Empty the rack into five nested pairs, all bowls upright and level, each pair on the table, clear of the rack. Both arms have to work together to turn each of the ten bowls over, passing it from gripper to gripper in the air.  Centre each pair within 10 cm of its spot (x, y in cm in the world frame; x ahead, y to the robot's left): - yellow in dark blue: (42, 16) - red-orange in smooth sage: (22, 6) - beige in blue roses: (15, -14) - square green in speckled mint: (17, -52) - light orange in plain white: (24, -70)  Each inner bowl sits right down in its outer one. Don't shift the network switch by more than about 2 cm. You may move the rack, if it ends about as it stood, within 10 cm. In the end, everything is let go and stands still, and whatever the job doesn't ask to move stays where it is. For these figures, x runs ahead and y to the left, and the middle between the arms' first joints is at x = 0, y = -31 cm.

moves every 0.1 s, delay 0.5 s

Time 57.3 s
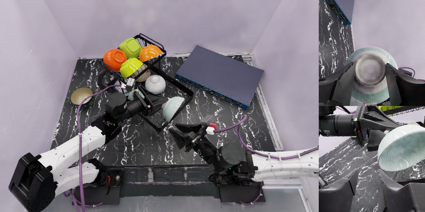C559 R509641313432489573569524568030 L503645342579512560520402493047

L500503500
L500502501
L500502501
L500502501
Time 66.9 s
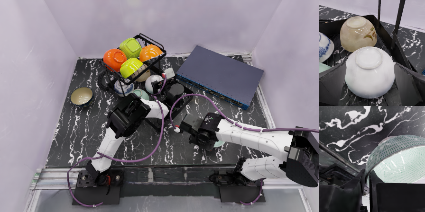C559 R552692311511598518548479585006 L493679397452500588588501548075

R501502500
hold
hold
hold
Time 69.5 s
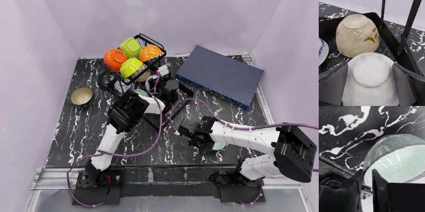C559 R553699311517597519548475584015 L488684405452502588588499548069

R499497498 L499501500499500501494
R499494498 L499501500499500501494
R498487497 L499501500499500501487
R497481496 L499502500499500501489
R495479497500500503500 L499502499499500501477
R493478499501499506500 L500504499498501502483
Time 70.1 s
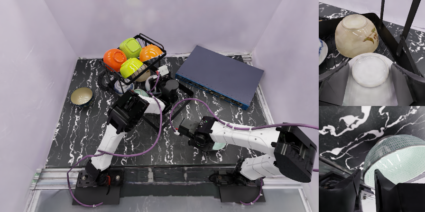C559 R553699311517597518548476585022 L488684405452502588588499548065

R493480500501499509508 L500498498498501502483
R492481501501499510508 L501492497498501502483
R488479503501498514507 L501485496
R485476505501497517500 L502479495
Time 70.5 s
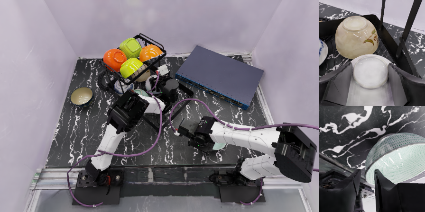C559 R553697310517597518547476585022 L488683406452501588588497548056

R482473508502496521500 L503474489501502496490
R480471509503495524500 L505470483504503489486
R477471511503494525500 L508464475507504482486
R473471513504493527500 L510459470510505476486
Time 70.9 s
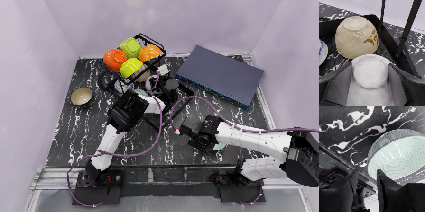C559 R551694309509598519549479585029 L488683406452502588588498548056

R472471514505493527500 L515453467513507470490
R470470515506492528500 L517449466515507466490
R469468515506492528500 L516448467515507464490
R469469515506492528500 L514449467515506463490
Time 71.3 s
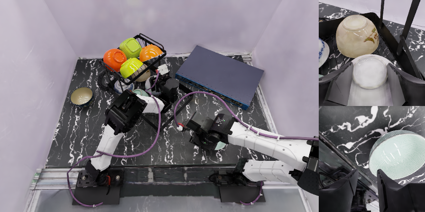C559 R549688310492598519551487585030 L487683404454505589589500546053

R470469515506492528500 L513453466514506464490
R470468515507492529500 L512455465513506464490
R471467515508492529500 L513456464512506464490
R472468513508491529500 L512455464512506463490
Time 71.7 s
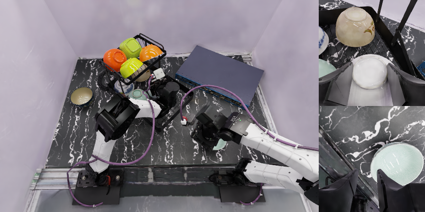C559 R544683312470593521551497586030 L490679394461510592590482540053

R473468512508491528500 L511454463512506463490
R473467512508491528500 L510455463512505463490
R474464512509491528500 L509456463511505463490
R475462512509491529500 L509456464511505462490
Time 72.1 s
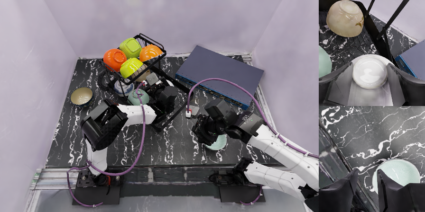C559 R537676316448583523549507587030 L493672385470513595584456532053

R477460512509491529500 L507458464510505462490
R479458511509491530500 L506459464510505462490
R481456510509491530500 L505460464509506462490
R483454509509491530500 L504462464509506462490
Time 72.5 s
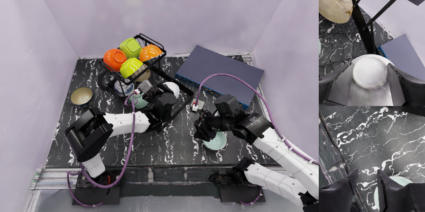C559 R532670319430568523544515589030 L497666374480515597571434524053

R486461506508492523500 L503465474508504469490
R489461505508492521500 L503464477508503470490
R491463503508493519500 L503463480508502471490
R494466504507494518500 L501464479507502471490
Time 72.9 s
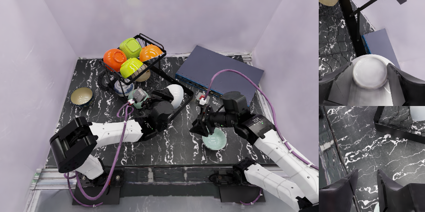C559 R527663322416548523537521591030 L499661363490514598553417517053

R495471503507495514500 L500464483507502473490
R497472502507495513500 L498464486507501475490
R498475501507495511500 L497466488507500477490
R500479502506496510500 L498468487506501478490
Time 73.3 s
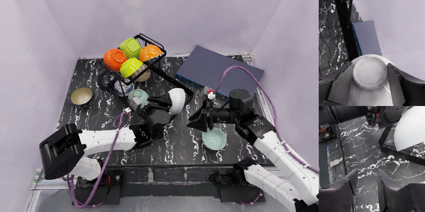C559 R524655325407529521529525592030 L501659355498514599537408513053

R500480501506496509500 L498468487506501478490
R500481502505497508500 L497467488506500478490
R500482502505497507500 L497467488506500478490
R500485502504497506500 L497469490506500480490
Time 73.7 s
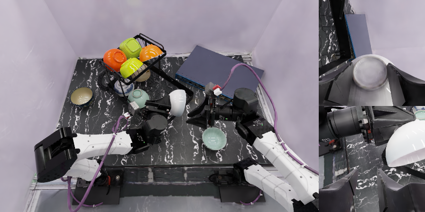C559 R523649326403517519523526594030 L502657351503512599526404511053

R501489502504498505500 L496470493505499482490
R501493501504499503500 L495471495505498484490
R501494501504499502500 L495471496505498485490
R501495502504499501500 L495472496505498486490
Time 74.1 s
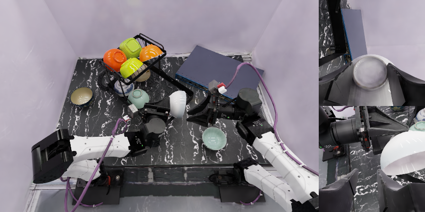C559 R523644326402509517519526595030 L502655348507511599519402510053

R501495502504499501500 L495473497505498486490
R501496502503500501500 L495474497505498487490
R501497502 L496481499504498490490
R500498501 L498490500502498494490
